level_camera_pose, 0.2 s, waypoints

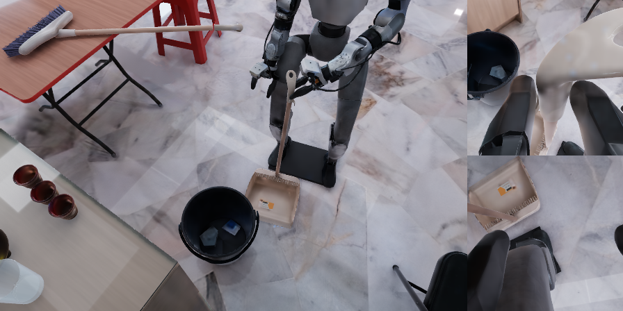R 75 966 909, -28 89 -35, -72 5 69, 69. L 157 784 724, -81 58 -7, -14 -8 99, 21. Camera 1501, -3 85 53, 100 4 0
R519741477472589465428505569069 L539696431419558493486492599021

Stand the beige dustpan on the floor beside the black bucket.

L539696431419559494487492599045
